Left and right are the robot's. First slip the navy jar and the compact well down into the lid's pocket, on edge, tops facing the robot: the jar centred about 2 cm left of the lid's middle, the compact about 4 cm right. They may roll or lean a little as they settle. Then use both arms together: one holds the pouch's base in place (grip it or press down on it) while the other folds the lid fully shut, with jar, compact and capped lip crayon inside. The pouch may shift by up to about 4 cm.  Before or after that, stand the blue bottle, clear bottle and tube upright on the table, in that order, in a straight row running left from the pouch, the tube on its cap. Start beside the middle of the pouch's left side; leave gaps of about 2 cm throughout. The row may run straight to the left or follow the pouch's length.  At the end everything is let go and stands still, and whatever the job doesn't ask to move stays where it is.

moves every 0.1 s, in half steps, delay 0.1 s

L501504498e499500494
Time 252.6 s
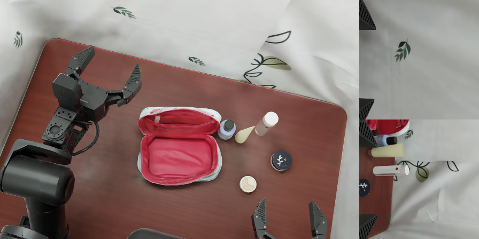C575 R565718264509522597600500491108e546670124 L466692344536527589592501462108e424722222

L504514491500504500500e494498481
L510530481498508500500e487496460
L512546471498512500500e482492440
L515558458498516500500e476484423
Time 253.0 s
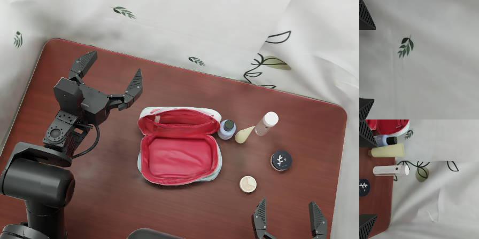C575 R565718264509522597600500491108e546670124 L468695341540526588591501458108e422721217

L515572441495518503500e473476410
L516580427495520505500e469466402
L519580412495524505500e466456397
L521586397493528506500e466446397
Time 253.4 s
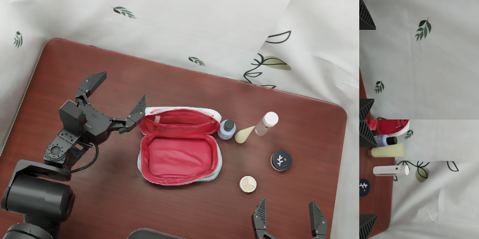C575 R565718264509522597600500491108e546670124 L472707329552527581584502445108e417716200

L520582382493530506500e467436401
L517580371491532506500e468428405
L516572363491532506500e470422415
L514562363491530506500e474420424
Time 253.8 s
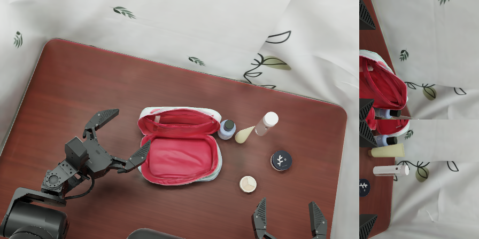C575 R565718264509522597600500491108e546670124 L478722302570531564567503426108e410701179

L510552366491530506500e477420436
L508540375493526504500e480428447
L504530392493522504500e484436458
L503522417493518504500e489452472
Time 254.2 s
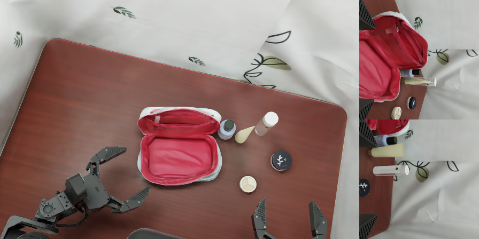C575 R565718264509522597600500491108e546670124 L480729280579535550553502415108e407689169

L501512451496510501500e494472485
L499506480e496486493
L499504494
hold
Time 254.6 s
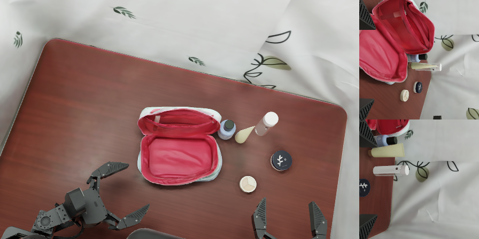C575 R565718264509522597600500491108e546670124 L480731271582537544548500412108e405684165

hold
hold
L504510499500500500460
L511518502500500500460
L513520505500500500460e459506528
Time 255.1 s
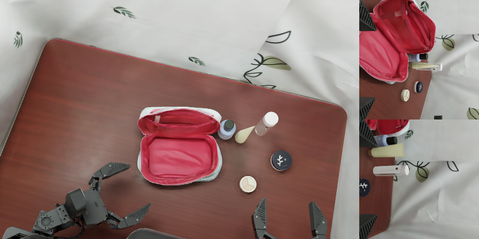C575 R565718264509522597600500491108e546670124 L481732271581537544548500412098e404684166

L514518507500500500460e445502535
L514522499500504502460
L515520503500502500460
L513518505500500500460e475510526
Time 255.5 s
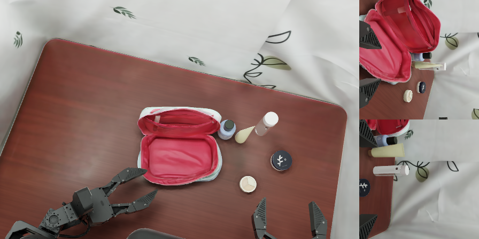C575 R565718264509522597600500491108e546670124 L483737272582538544547500412038e398685171

L512516506500500500467e469506528
L508514500500502500479
L504512501500500500491
L502512501
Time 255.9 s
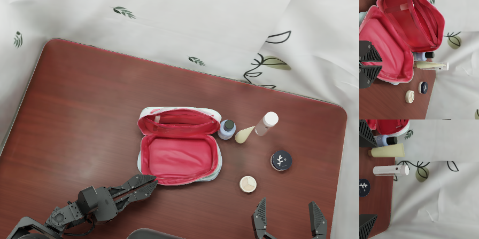C575 R565718264509522597600500491108e546670124 L485740272581538544548500412003e394687175

L502510501e485502514
L500510502e481502517
L502512500
L500508502
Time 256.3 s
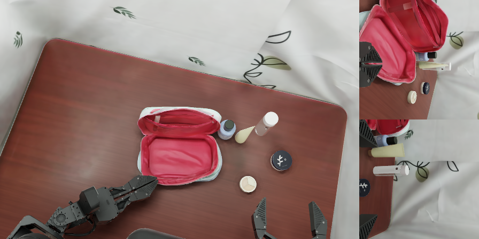C575 R565718264509522597600500491108e546670124 L485742272581538544548500412002e393687176

hold
hold
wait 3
R506512507499504502500e501514506
R518542527495514505500e505548519
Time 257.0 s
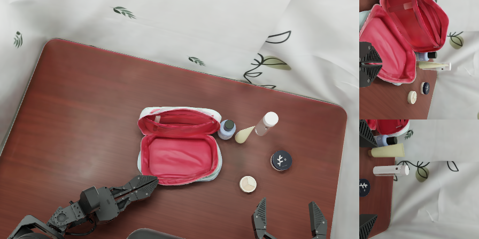C575 R566719265510523597599500490108e546673125 L485742273581537544548500412002e393688177

R526576549489524507500e509586541
R520590569485528507500e514608560
R507584576484524504500e517610572
R498562570486518501500e516592570
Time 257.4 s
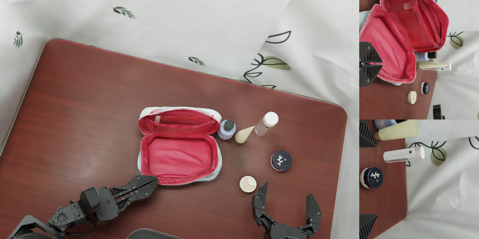C575 R571735273525533591596502472108e547685132 L485742273581537544548500412002e393688177

R495536550491510498500e512560551
R494510526e505526523
R497502507
hold
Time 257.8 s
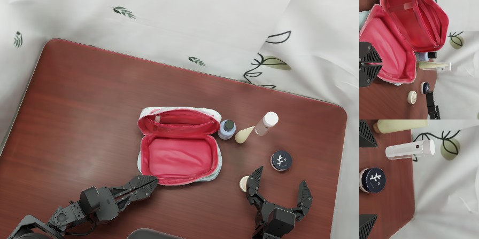C575 R571741281532537587594500466108e549697141 L485742273581537544548500412002e393688177

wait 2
R506522517e502516518
R518556549e503546551
R520560561e504552561
R515528538e502530536
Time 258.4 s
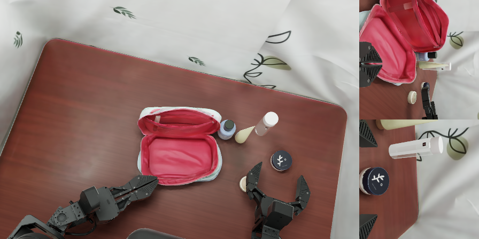C575 R573750288531538587594499466108e550701146 L485742273581537544548500412002e393688177

R507504513
hold
hold
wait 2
R500500500500500502460
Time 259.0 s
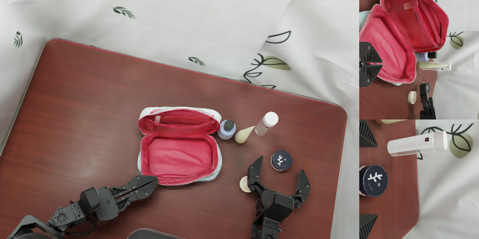C575 R574750290531538587594500466108e550704149 L485742273581537544548500412002e393688177

R500500500500500502460
R500500500500500500460
R500500500500500500460
R500500500500500500467
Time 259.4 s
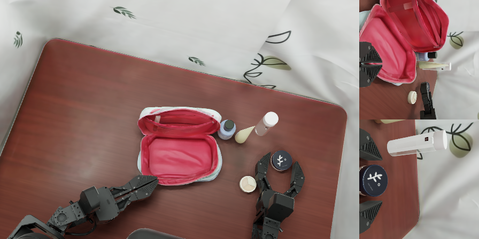C575 R574751290531538587594500466063e550704149 L485742273581537544548500412002e393688177

R500500500500500500477
R500500500500500500486
R500500500500500500487
R500500500500500500487
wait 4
R499492502503496497490e501498498
R492470510509486488490e506494492
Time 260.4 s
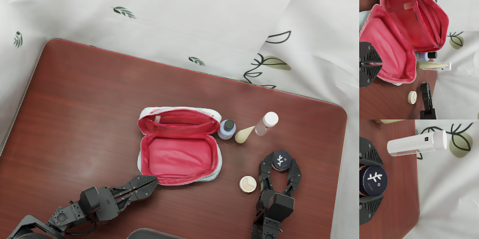C575 R574750290530536588594500467054e551704149 L485742273581537544548500412002e393688177

R478448513516472474490e513490487
R455434510522456464490e518484481
R424442499519444459490e522482479
R402460484514440456490e522480479
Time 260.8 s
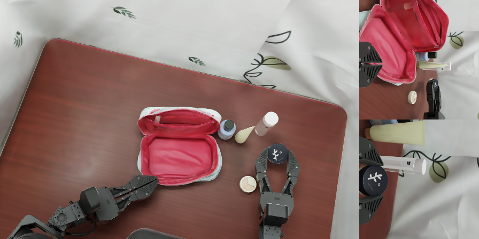C575 R563737293508518598598480495054e553702146 L485742273581537544548500412002e393688177

R392480467509440459490e520482481
R405502460504450466490e517484484
R441510468501468479490e512490489
R478508485500488492490e505494495
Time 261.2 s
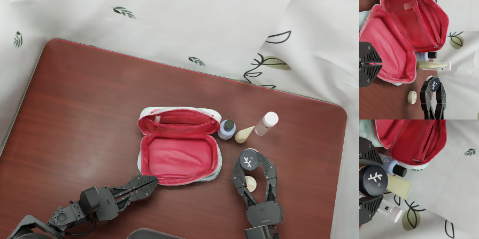C575 R544734287477514596586457527054e556699143 L485742273581537544548500412002e393688177

R497502497
hold
hold
hold
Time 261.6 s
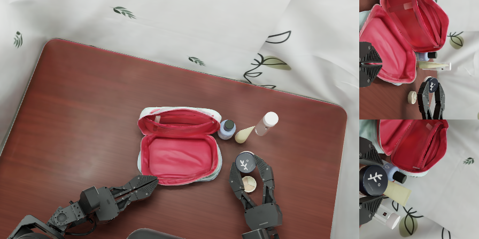C575 R544735286477514596586456527054e556699144 L485742273581537544548500412002e393688177

R492498502500498500490e502502501
R478490511502492500490e504508509
R456478524506486499490e505520523
R435464538510478500490e509530537
R412454547512472499490e509538549
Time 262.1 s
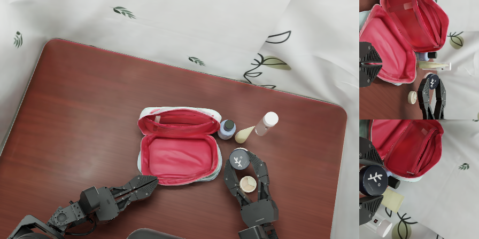C575 R536732290468512594583455534054e557702148 L485742273581537544548500412002e393688177

R395442551516466496490e512544563
R378432549517460494490e515546575
R368426541519454492490e518546586
R360422532522450487490e519544598
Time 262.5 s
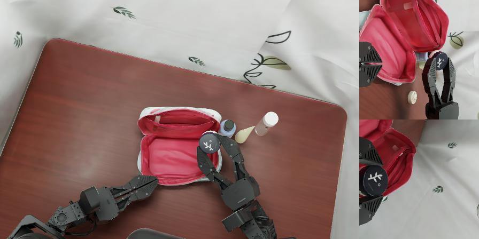C575 R515722298447505584571449548054e559709159 L485742273581538544548500412002e393688177

R355422519524448480490e521540610
R355424505527446475490e525532617
R360434489528444469490e527522625
R371450476528444463490e526512631
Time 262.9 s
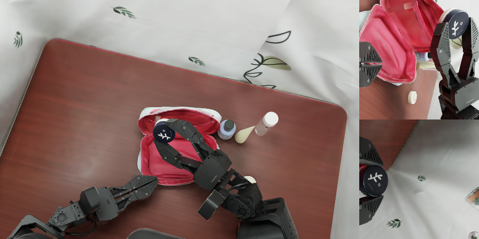C575 R482707299417506555536430561054e564716183 L485742273581538544548500412002e393688177

R388466466529444456490e527500633
R407486462529448448490e530486637
R430504465530452444490e529474635
R454520470531456439490e528462631
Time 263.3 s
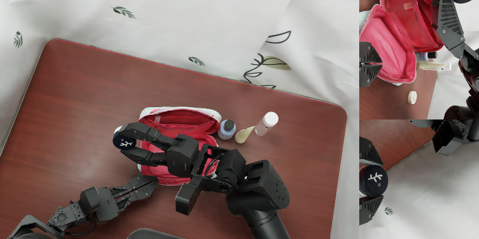C575 R463705291408531524485415551054e569714209 L485742273581538544548500412002e393688177

R481532480530460436490e527450625
R506540492532466433490e527440617
R531544509532472433490e525432607
R552540523530478434490e524428597
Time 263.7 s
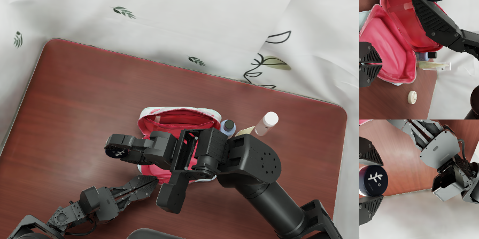C575 R463714288427567513437426525054e574704231 L485742273581538544548500412002e393688177

R568532536530484434490e520424586
R576522546529488438490e518422576
R582512551526492443490e517424564
R586502554525496447490e516428554
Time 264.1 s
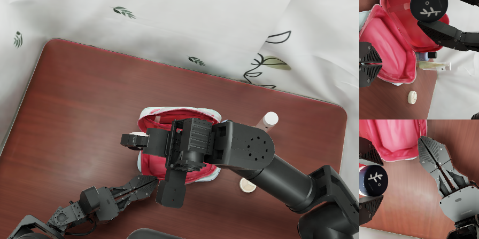C575 R478720296461589522409458507054e578690246 L485742273581538544548500412002e393688177

R582492551522498454490e514434542
R572488547520500461490e510442535
R560486539515502468490e508452525
R546486528511502477490e504464518
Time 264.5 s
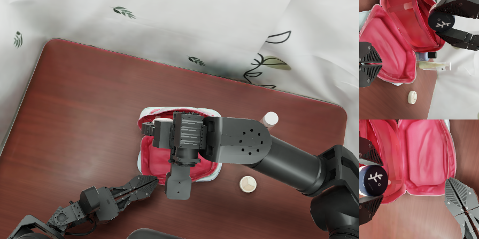C575 R493719304487593534401485502054e580679254 L485742273581538544548500412002e393688177

R527490518507502486490e504480509
R512496507503502495490e503492503
R503498503
hold
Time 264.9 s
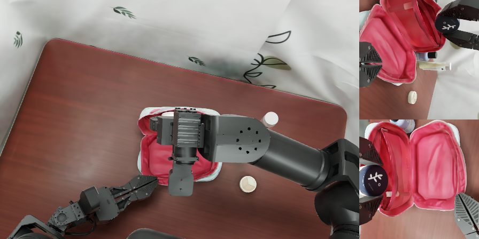C575 R496718307493593537400491503054e580676255 L485742273581538544548500412002e393688177

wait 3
R502512508 L500502500
R502524516 L500504500
R504536518e510476506
R503540514e510472508
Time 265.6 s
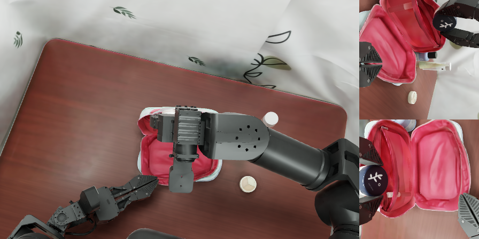C575 R495721309491592537401489503054e581675255 L485742273582537544548500412002e393688177

R509534510
R505532505
R502530500494500499490
R501530498487500499490e496478511
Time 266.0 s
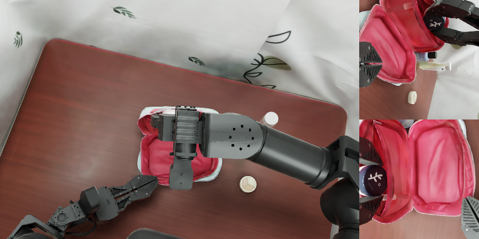C575 R496727310492593537400491503054e582673256 L485742273582537544548500412002e393688177

R500526498485500499490e493470516
R503520503487500497490 Le491498506
R502522501487498499490 Le491498506
R498520499486498501490
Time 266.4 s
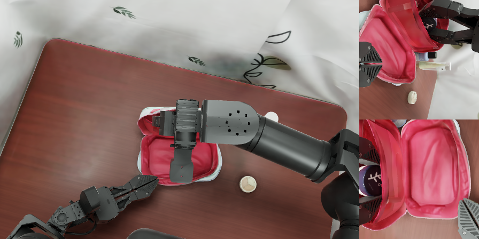C575 R497732310492596527400491504054e580669259 L485742273582537544547501412002e392688177

R498520499487500499490
R498518499490500500490e489482513
R497510497494498499514e496482509
R502502501498500499509
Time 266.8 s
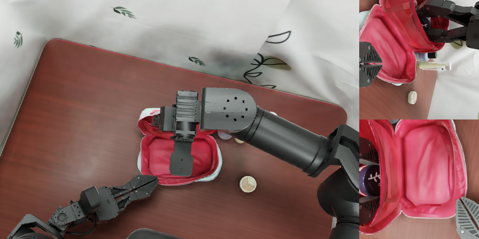C575 R496735310492598520401491505054e578668260 L485742273582537544547501412002e392688178

R500500500500500500506
R497502497
R497502497
R497502497
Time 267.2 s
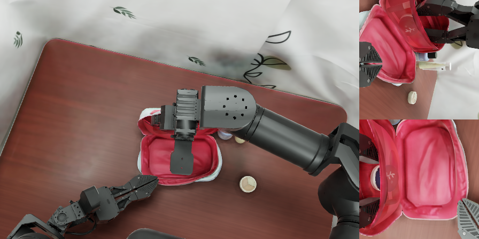C575 R497736310492598520401491505061e578667260 L485742273582537544547501412002e392688178

hold
R499486496
R501472494
R504450491
